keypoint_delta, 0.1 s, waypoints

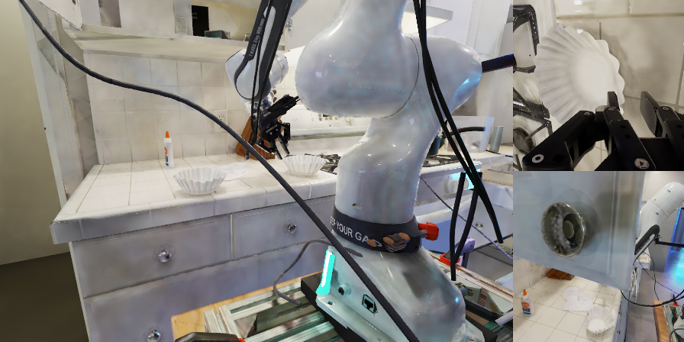R 89 154 875, 45 87 21, -79 49 -36, 28. Camera 234, 0 24 97, 100 0 0

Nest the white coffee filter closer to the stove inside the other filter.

R511522505496503496503498500
